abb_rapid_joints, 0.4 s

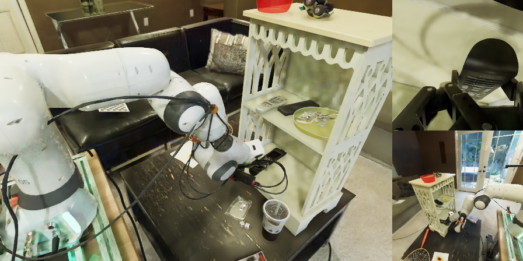R joints 0 92 4 -74 -1 209 -21, 728 54 118, 68 6 -73, -26 95 -16, 52. Camera 92 -491 894, 40 70 -58, 86 -51 -3
MoveAbsJ [-0.1,91.8,4.1,-73.6,-0.5,209.4,-21.0], vmax, fine, tool0;
g_MoveTo 51.6;

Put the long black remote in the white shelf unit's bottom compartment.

MoveAbsJ [-0.2,91.8,4.2,-73.6,-0.9,208.9,-20.3], vmax, fine, tool0;
g_MoveTo 10.9;
